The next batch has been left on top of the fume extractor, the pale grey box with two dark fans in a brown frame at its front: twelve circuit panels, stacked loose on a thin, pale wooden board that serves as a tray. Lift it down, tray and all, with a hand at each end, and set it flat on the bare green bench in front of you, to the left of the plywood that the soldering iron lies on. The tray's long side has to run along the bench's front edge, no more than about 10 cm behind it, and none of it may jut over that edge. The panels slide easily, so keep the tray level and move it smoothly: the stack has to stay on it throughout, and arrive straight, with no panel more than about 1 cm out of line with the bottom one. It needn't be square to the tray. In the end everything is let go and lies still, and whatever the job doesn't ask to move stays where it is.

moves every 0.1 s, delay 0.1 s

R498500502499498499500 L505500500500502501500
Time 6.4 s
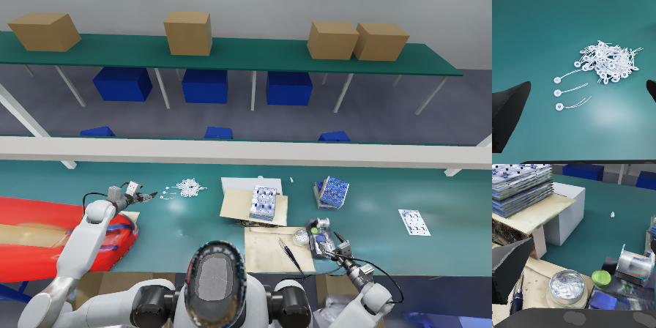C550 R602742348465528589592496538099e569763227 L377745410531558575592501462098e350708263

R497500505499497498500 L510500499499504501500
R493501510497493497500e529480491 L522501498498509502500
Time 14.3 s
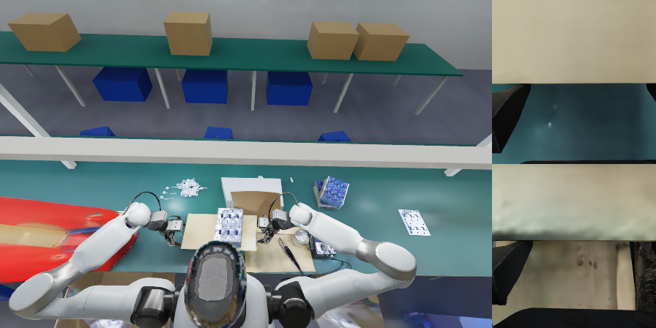C550 R521765358440580505504497600100e625673294 L432766352550587501499502400099e349690273

R458525482500497503500 L482524482501501496500e514548466
R457525486500497503500 L480529486500501497500e507508474
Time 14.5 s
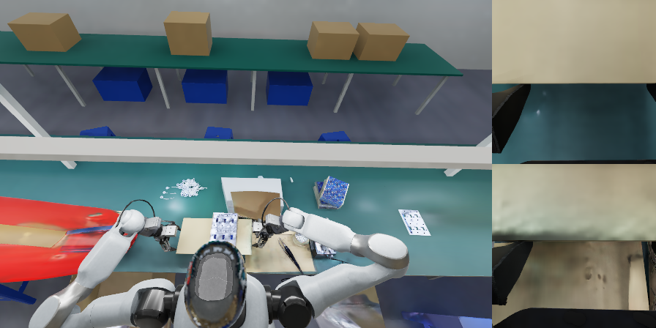C550 R513773354441581505503496600100e621671304 L424772348551586503501503400099e352717262

R459526490500497503500 L481533489499502497500
R460526492500498504500 L483534492499502497500
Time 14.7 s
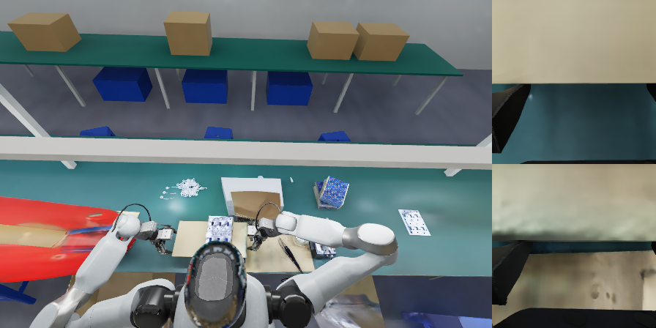C550 R507780353442581504502497600100e617671313 L418779347551586503501503400099e354719257

R464525494500498504500e478519536 L486532495e498488496
R467523495500498504500 L490531495499501497500e495481500
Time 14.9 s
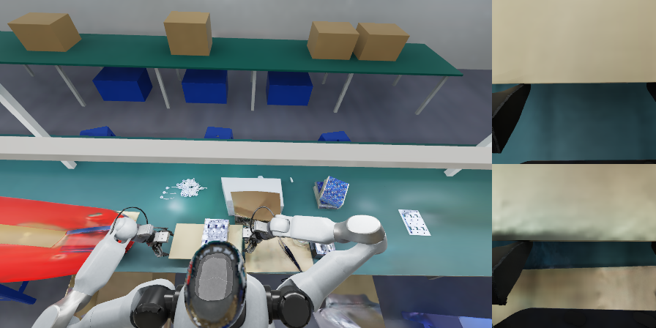C550 R502786353441581504502497600100e613672320 L414785346551586503500503400099e354720255

R473519496500498504500 L494525495499501497500
R477515497500498503500 L497522495499501497500
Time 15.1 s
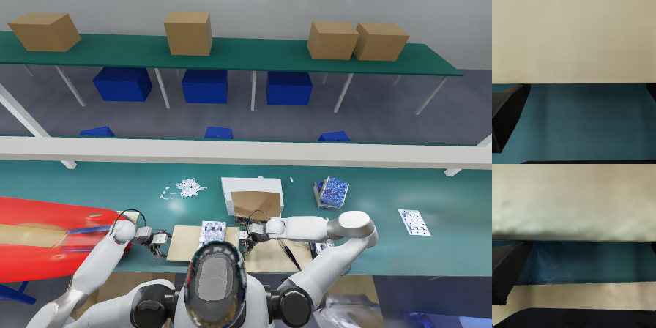C550 R497794352441581504502497600100e609678327 L409793346551586503500503400099e353715255

R483510498500498503500 L502517497499501497500e495485509
R486506499500498504500 L504513498e494482512
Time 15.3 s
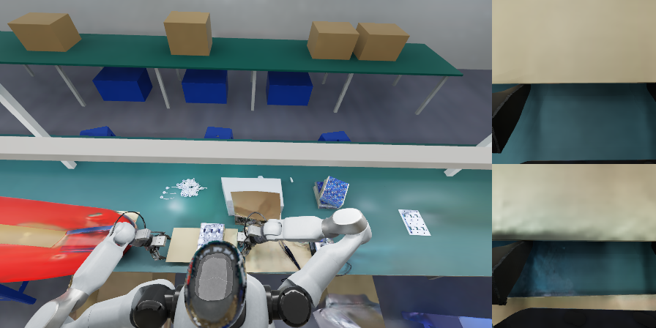C550 R495798352441581503502498600100e607680331 L407798345551586502500502400099e352714256

R489502500500499503500 L507506498
R490499499 L508503498
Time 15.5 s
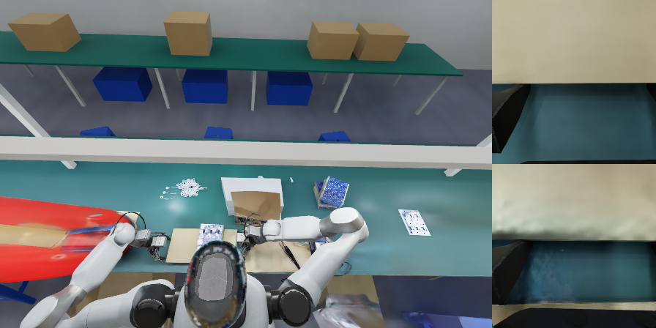C550 R495801352441580502502499600100e606682332 L406801345551586502500502400099e351710258

R491495500 L509499500
R491492500501499503500 L509497500
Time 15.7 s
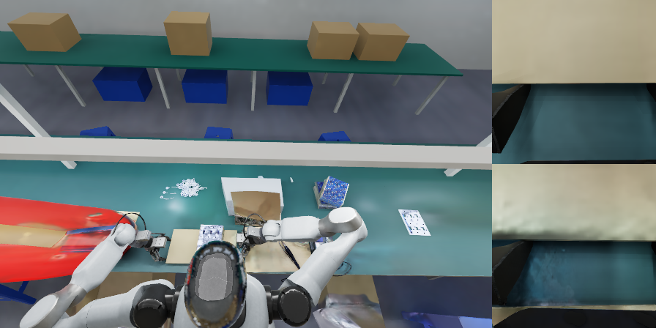C550 R494802351441581502502499600100e605683333 L406802345551586501501501400099e351709259

R491492501501499503500 L509496500
R491492500501499503500 L509496500
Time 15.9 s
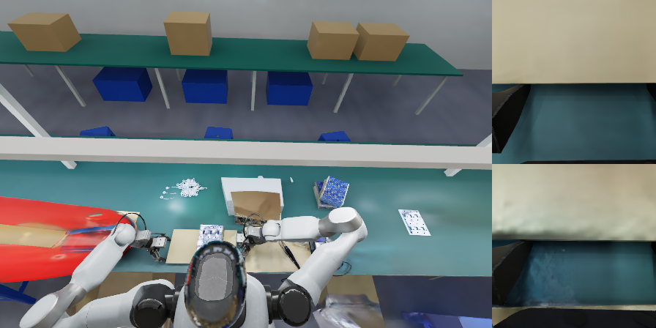C550 R494802351441580502502499600100e605683333 L406802345551586501501501400099e351709259

R491492500501499503500 L509496500
R491492500501499503500 L509496500
R491492500501499503500 L509496500
R491492500501499503500 L509496500
R493493500501499503500 L508496500
R495493500 L506496499
R496494500 L505496499
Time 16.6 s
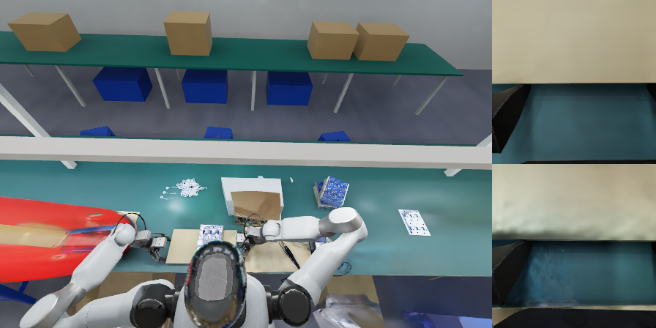C550 R494802352440580502502499600100e605683333 L406802345551586501500501400099e351709259

R497495500 L503497500e499496503
R498496501 L502498501e498494505
